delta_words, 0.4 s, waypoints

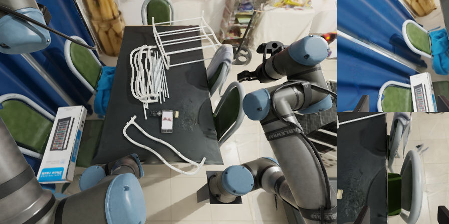R 351 552 490, 0 88 48, 100 1 -2, 88. L -404 246 467, -51 67 54, 80 60 0, 88. Camera 972, 0 86 52, 100 0 0

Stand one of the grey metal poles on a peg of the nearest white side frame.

L up 16 near 2 tipleft 1
